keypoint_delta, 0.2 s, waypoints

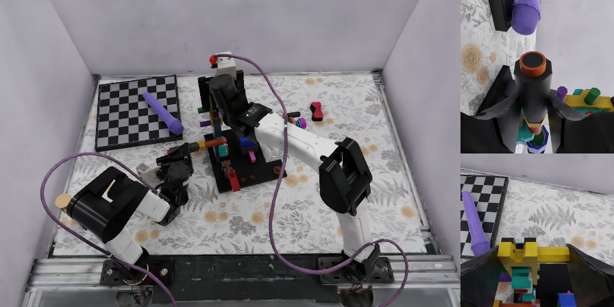R -49 720 647, -24 31 92, 97 2 25, 71. L -162 866 535, -19 25 95, -6 -97 24, 30. Camera 963, -2 86 51, 100 2 0

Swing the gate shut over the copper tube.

R511506449507501503494497500 L500500500501513497499487503
